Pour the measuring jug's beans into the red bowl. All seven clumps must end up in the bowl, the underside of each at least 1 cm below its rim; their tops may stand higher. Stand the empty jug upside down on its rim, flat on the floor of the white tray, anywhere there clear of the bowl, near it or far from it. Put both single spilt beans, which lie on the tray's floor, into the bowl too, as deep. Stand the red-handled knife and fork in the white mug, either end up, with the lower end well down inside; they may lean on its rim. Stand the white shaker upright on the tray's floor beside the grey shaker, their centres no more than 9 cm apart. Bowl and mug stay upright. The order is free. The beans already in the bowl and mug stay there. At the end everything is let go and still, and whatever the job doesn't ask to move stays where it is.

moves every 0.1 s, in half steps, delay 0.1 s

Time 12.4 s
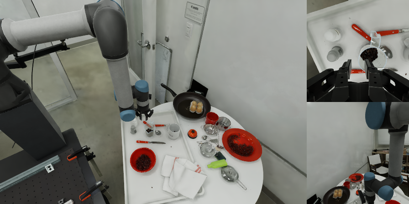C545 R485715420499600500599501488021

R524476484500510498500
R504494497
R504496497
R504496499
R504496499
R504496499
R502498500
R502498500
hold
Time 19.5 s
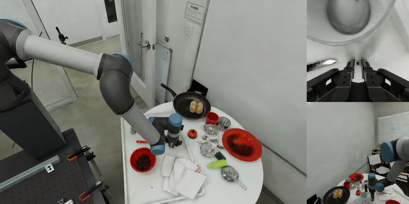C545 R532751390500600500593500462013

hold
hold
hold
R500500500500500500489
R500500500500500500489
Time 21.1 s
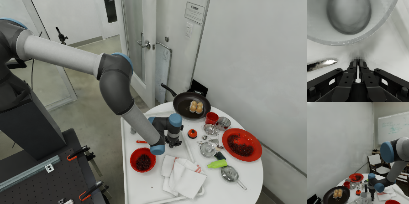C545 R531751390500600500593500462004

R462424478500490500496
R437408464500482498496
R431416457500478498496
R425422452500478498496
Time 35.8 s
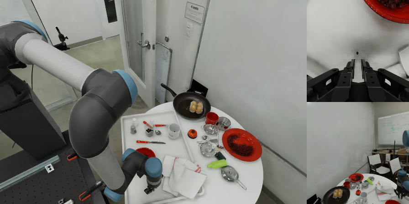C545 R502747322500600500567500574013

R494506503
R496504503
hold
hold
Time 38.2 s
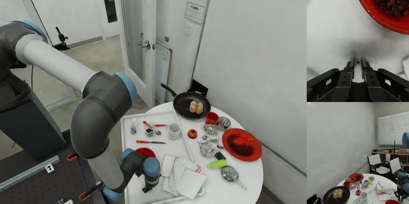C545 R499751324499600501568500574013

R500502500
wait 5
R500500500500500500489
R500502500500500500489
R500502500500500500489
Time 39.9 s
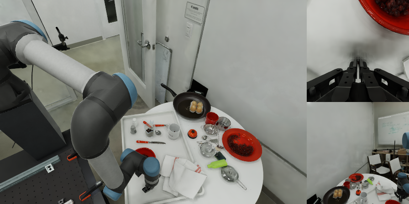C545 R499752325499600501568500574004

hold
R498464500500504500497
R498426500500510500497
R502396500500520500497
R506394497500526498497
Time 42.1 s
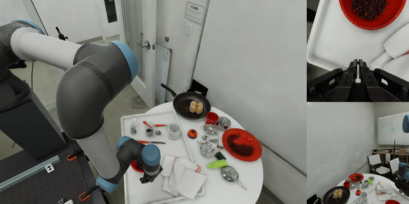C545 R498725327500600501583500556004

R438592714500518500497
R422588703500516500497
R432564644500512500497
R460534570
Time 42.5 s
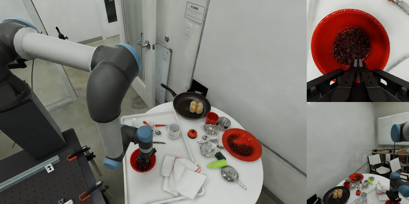C545 R489739361500600500588500548001

R483512519
R491506504
R490506502
R492506501
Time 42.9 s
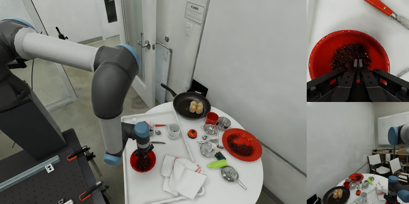C545 R487741366501600500589500546001

R492506501
R494504501
R496502501
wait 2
R498502500500500500515
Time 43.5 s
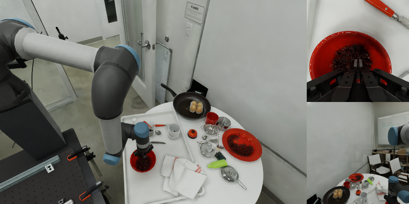C545 R486741366500600500589500546001

R498500500500500500515
R500500500500500500515
hold
hold
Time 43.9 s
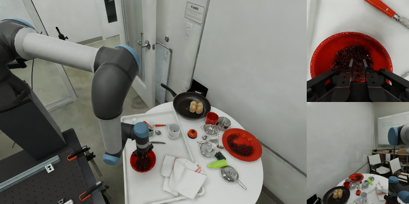C545 R486741366500600500589500546016

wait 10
R500464500500504500500
R500430500500508500500
R502438500500508500500
R504472499
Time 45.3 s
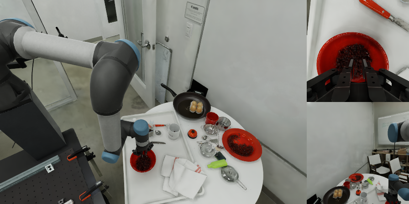C545 R485734367500600500590500544016

hold
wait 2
R502498498500502500500
R506498487500512500500
R511496472500524500500
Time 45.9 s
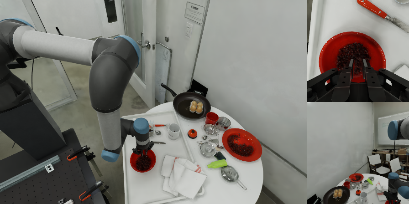C545 R486733366500600500591500542016

R518492452500538500500
R526488439500548500500
R529486424500558500500
R531486413500566500500
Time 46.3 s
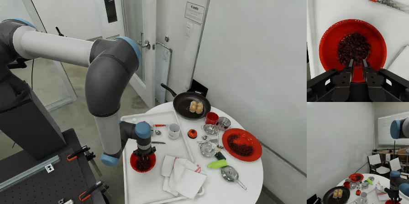C545 R489731358500600500598500519016

R530484403500574500500
R529482397500578498500
R524480392500580498500
R521478389500580500500
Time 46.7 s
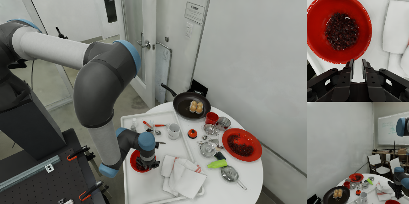C545 R494729341500600500596500473016

R517478387500578500500
R513478390500576500500
R508480397500572498500
R506482406500566500500
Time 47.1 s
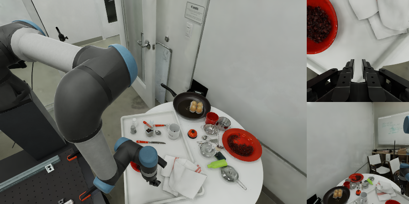C545 R496725321500600500572500431016

R501484416500556500500
R500486429500546500500
R498488445500536498500
R500492465500522500500
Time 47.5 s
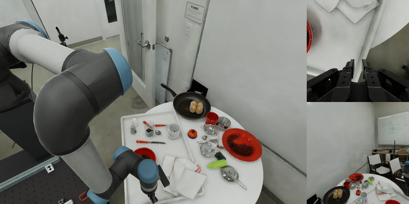C545 R496723307500600500545500411016

R501494484500510500500
R503496493
R503498495
R503498495
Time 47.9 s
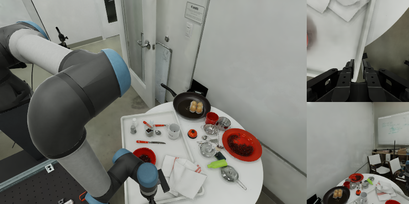C545 R496722305500600500539500408016

R501498496
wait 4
R500500512
R498500525500502498500
R496500533500504498500
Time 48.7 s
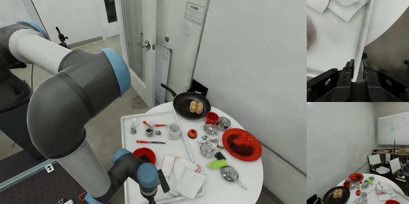C545 R496722305500600500538500408016

R496498533502506498500
R494500536502506498500
R496500535
R494500538500504498500
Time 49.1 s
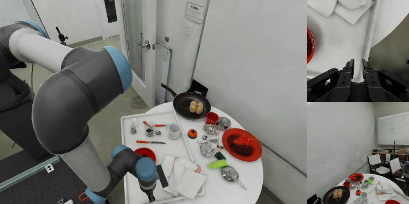C545 R495722311501600501535500406016

R494500536
R494500536500504498500
R496500533500504498500
R494502536502506498500
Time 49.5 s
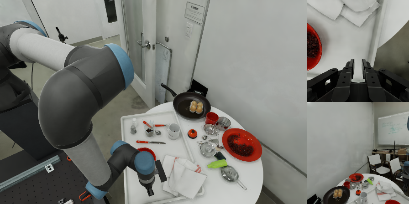C545 R495721316503600500533499406016

R492502538
R492502538502504498500
R492502538
R492502538500504498500
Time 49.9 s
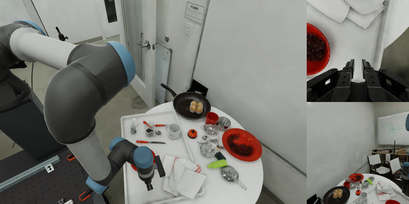C545 R494721322504600501530499405016

R490504536500504500500
R490504536502506498500
R490506536
R489506541502504500500
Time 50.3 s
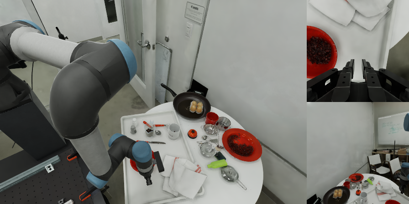C545 R494720327506600501527499404016

R487506541500504500500
R485506539
R487506539500504500500
R487508539502504500500
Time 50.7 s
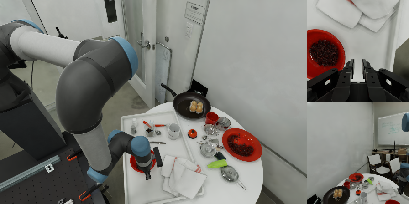C545 R493720333507600500525499403016

R486508537
R484508537502504500507
R485508539500504500507
R485508539500506500507
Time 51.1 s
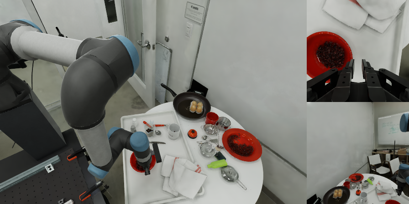C545 R492720339508600501522499402019

R485508539
R485508539502504500500
R485508539502504500500
R485508539502506500500
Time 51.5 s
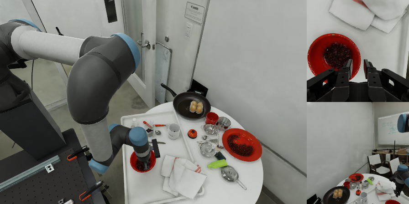C545 R491720345510600501519499402023

R486506537
R484506537500504500500
R484506537
R484508537500504498500
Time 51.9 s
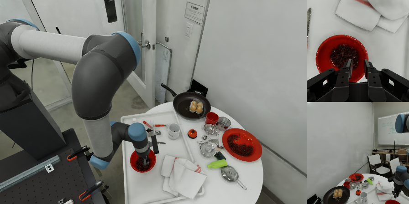C545 R491720351511599501516499401023

R486508537500504500500
R484508537502506500500
R485506539
R484506537502504500500
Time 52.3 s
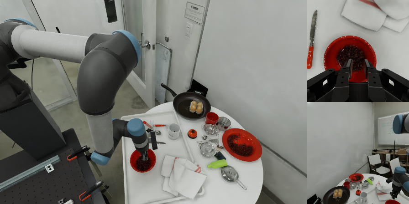C545 R490720357512599501513499401023

R486506535500504500500
R486506535500504498505
R484508537500504500505
R482508538500504500500
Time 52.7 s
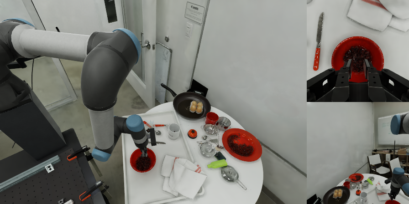C545 R489720362514599501511499401025

R484508537500506500500
R484508537
R484508537502504500500
R482508536502504500500
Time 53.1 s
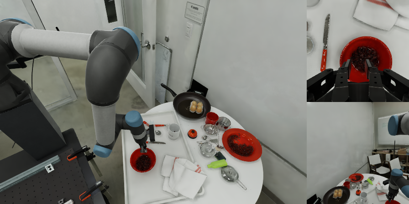C545 R488720369515599500507499400028

R484508533
R484512533500504498500
R484516533
R484518533499504496500
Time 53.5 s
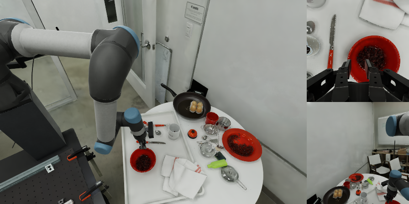C545 R487720374517599501505500400028

R486518533499504496500
R486518533499504496500
R486518533499504496500
R486518533501504496500
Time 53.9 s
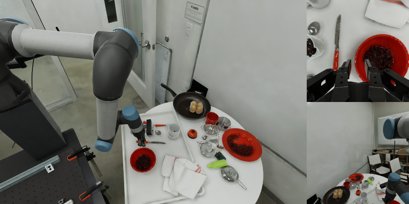C545 R486722380520598500502499400028

R487516531
R487520529501502496500
R486524527499502494500
R486530525499504492500
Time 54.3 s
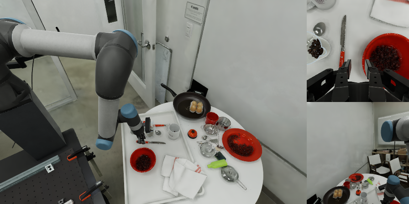C545 R485724385523597500500500400028

R486530525499504494500
R486530525501502494500
R486530525501502494500
R486528525499502492500
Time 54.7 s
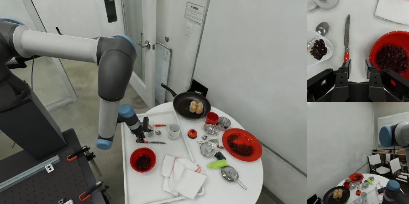C545 R484729389528596500498500400028

R486528523499502494500
R487526519499502494500
R488528514501502494500
R488526514
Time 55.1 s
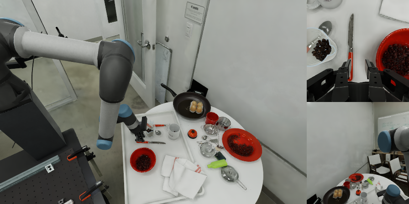C545 R484732393533595499497500400028

R486524513499500496500
R488522512499500496500
R488522510
R489520508499502496500
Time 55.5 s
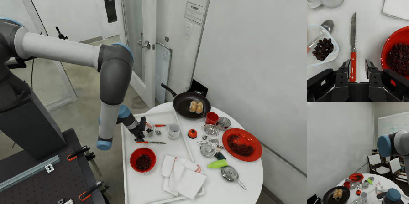C545 R483736395536593499496500400028

R489518508
R489516508
R489516506500500498500
R487516506
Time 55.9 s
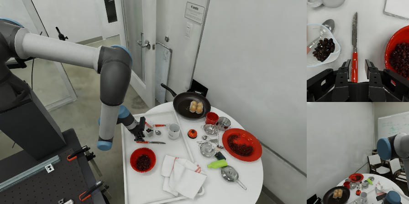C545 R483737396538592498495500400028

R487516504
R489514506500500500500
R489514504
R489512504500500498500
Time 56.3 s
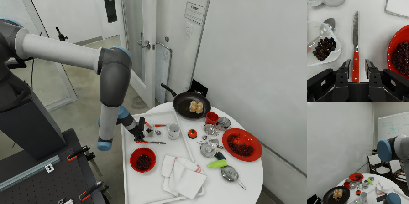C545 R483739397540592498495500400028

R489512504
R491512504
R491512504
R489512504500500500500
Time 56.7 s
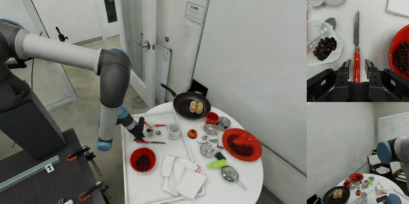C545 R483740397541591498495500400028

R489512504
R489512504
R488512502498500498500
R488512502
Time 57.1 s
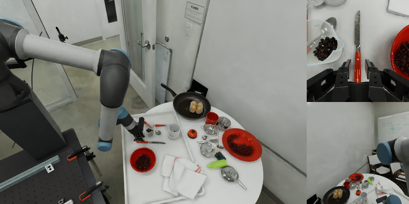C545 R483741398542591498495500400028

R489512504
R489510504
R488510502
R488508500
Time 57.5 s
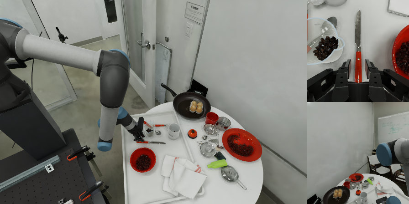C545 R483741398543590498495500400028

R490508500
R490508500
R490508500
R492506499
R494504501
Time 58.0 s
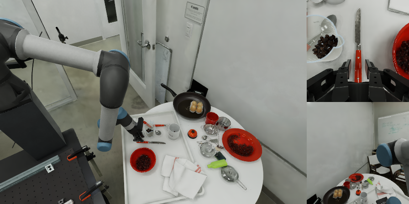C545 R482742398542591498495500400028

hold
hold
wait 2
R504512499
R506522499
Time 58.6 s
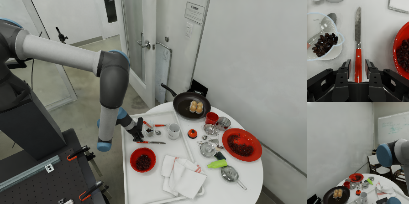C545 R481743398542591498495500400028

R508532499
R508532497
R508528497
R504518497
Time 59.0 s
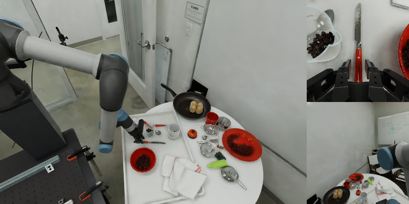C545 R482748398542591497495499400028

R500512500
R500506500502500500472
R500502500502500500472
R500500500500500500473
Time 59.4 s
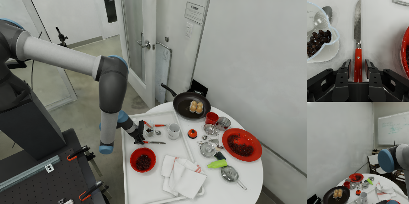C545 R483750398542591498495500400021

R500500500500500500487
R502500500500500500486
R500500500500500500486
hold
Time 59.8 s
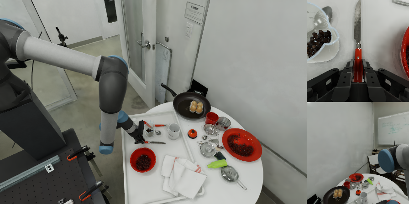C545 R483750398542591498495500400014

hold
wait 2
R500496500
R500492500
R500444500498494502490
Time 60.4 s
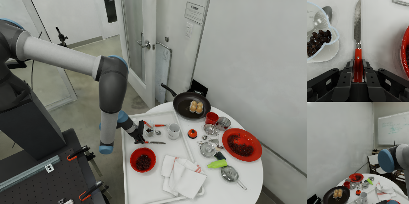C545 R482750398542591498495500400014

R504398499495490505490
R506364499490480510490
R508364499484474513490
R506364501482470515490
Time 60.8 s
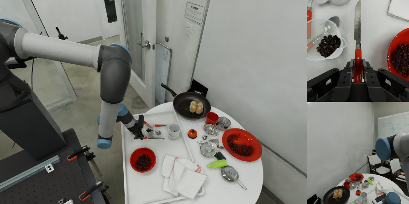C545 R482733398537593497503495400014

R506364501482470515490
R506364501483472517490
R506364499483470517490
R504362501482470515490
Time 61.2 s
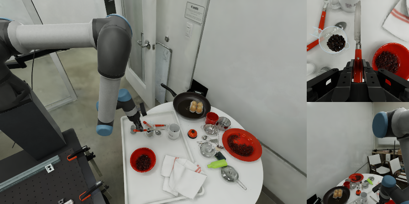C545 R482710398528596493523486404014

R504364499482470515490
R502364502482470515490
R504364499483470517490
R504410501490480510490
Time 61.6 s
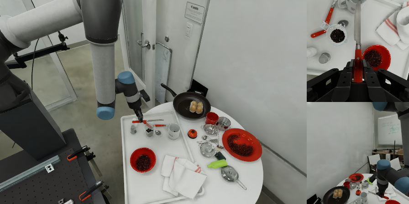C545 R482686398519597487542479412014

R504458501494492503490
R502496502
R502496500
hold
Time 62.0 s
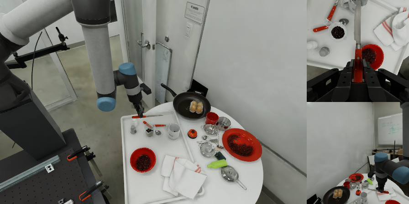C545 R482678398517597484548478415014

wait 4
R508502499498498500490
R526514495492490503490
R551530491485478509490
R574544485476466514490
R594552481469456522490
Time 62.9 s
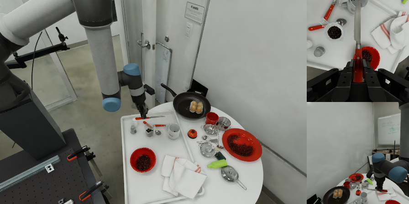C545 R488681396516597480556474421014

R608554479466450526490
R619550481463444531490
R620540481464442535490
R619530485462442537490
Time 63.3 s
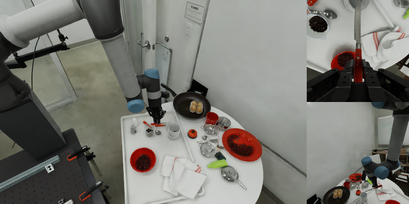C545 R509689393510592463581471449014

R611518486464444539490
R602508490466446538490
R588498491470452538490
R570494494475460533490
